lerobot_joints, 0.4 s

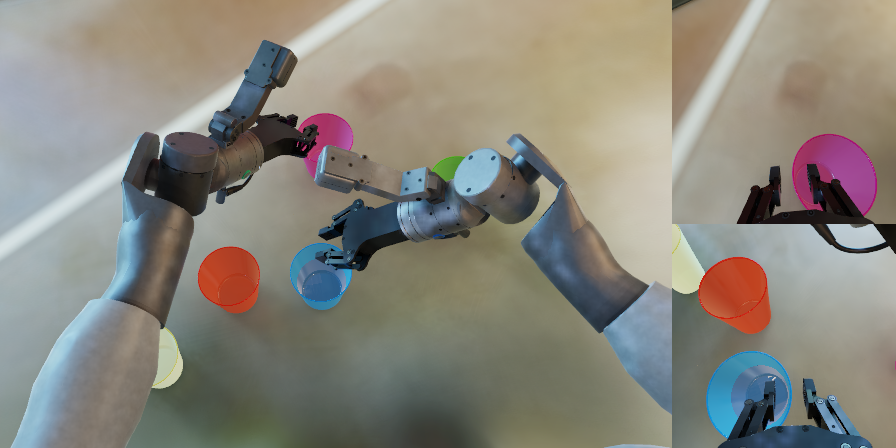R joints 23 21 -36 -81 0 35 54, 435 4 84, 16 70 -70, 94 -33 -11, 26. L joints -42 11 44 -52 -27 33 -22, 614 4 84, 51 -57 -65, -67 -73 11, 26. Camera 137 53 905, 37 -8 -93, -20 -98 0
{"right_j1.pos": 23.2, "right_j2.pos": 21.3, "right_j3.pos": -35.8, "right_j4.pos": -80.7, "right_j5.pos": -0.4, "right_j6.pos": 34.9, "right_j7.pos": 53.6, "right_grip.pos": 36, "left_j1.pos": -42.2, "left_j2.pos": 10.5, "left_j3.pos": 43.5, "left_j4.pos": -52.2, "left_j5.pos": -26.9, "left_j6.pos": 32.5, "left_j7.pos": -22.2, "left_grip.pos": 36}

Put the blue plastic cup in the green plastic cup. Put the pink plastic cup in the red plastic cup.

{"right_j1.pos": 23.7, "right_j2.pos": 20.5, "right_j3.pos": -36.4, "right_j4.pos": -78.8, "right_j5.pos": -0.6, "right_j6.pos": 33.6, "right_j7.pos": 53.5, "right_grip.pos": 38, "left_j1.pos": -42.8, "left_j2.pos": 9.5, "left_j3.pos": 43.8, "left_j4.pos": -49.7, "left_j5.pos": -26.6, "left_j6.pos": 31.0, "left_j7.pos": -22.6, "left_grip.pos": 37}
